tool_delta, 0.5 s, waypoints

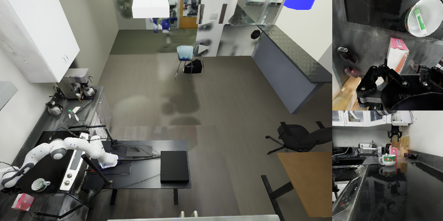R -1401 1668 440, -1 98 -18, 98 4 18, 71. Camera 1877, 0 75 66, 100 0 0

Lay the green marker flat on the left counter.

R610590504491503472469
